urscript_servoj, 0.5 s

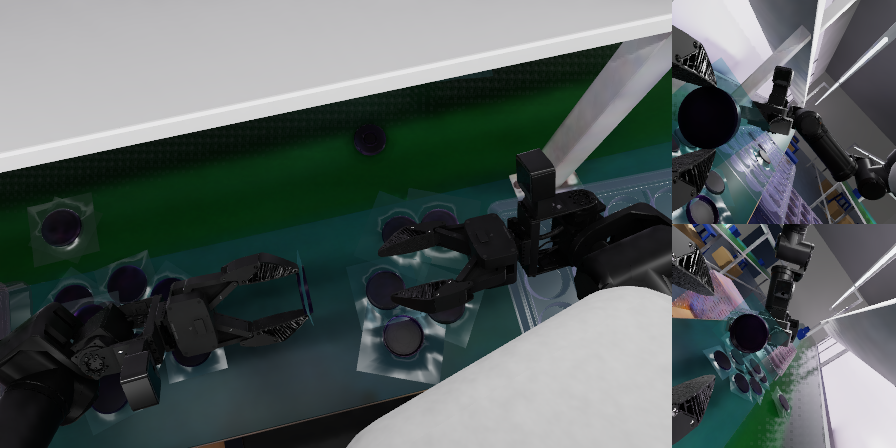R joints 10 -19 3 -111 -20 37 78, 296 -31 176, 2 100 -9, 84 -7 -54, 78. L joints -22 47 -57 -63 4 -77 -25, 300 78 177, 0 -100 0, -74 0 -67, 60. Camera 158 66 888, 29 -7 -95, -23 -97 0
servoj([0.1699, -0.3320, 0.0525, -1.9326, -0.3518, 0.6450, 1.3622]) # right
rq_move(39) # right
servoj([-0.3919, 0.8236, -1.0028, -1.1027, 0.0755, -1.3419, -0.4430]) # left
rq_move(88) # left

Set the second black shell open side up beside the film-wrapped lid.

servoj([0.1148, -0.2287, 0.1680, -1.8360, -0.3417, 0.5801, 1.3227]) # right
rq_move(38) # right
rq_move(121) # left
